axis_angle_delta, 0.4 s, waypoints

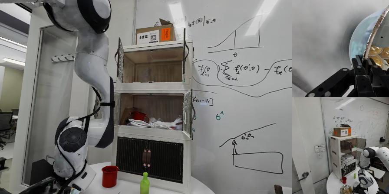R 422 110 81, 39 52 -76, 39 65 65, 9. Camera 3 -410 423, 91 41 8, 41 -91 4

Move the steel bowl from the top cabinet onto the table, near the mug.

position: -0.8 -0.7 -1.4; rotation: -0.93 0.35 0.11 1.6; gripper: 0.0
